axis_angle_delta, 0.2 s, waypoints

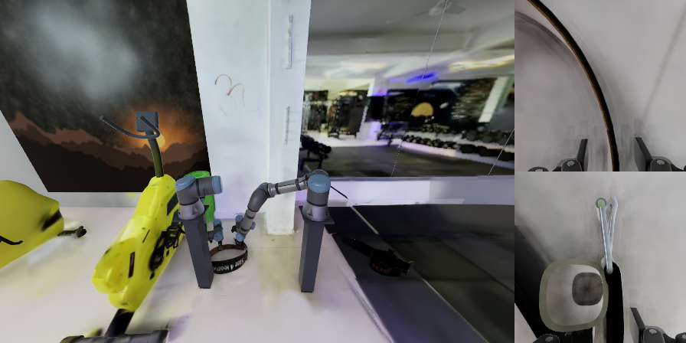R 359 159 27, 0 -1 -100, 85 -53 1, 34. L 303 355 21, 0 0 -100, 93 36 0, 44. Camera -751 -82 1202, 94 5 -34, 5 -100 -2

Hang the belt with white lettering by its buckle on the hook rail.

right position: 0.0 0.0 0.0; gripper: 0.0
left position: 0.0 0.0 0.0; gripper: 0.4
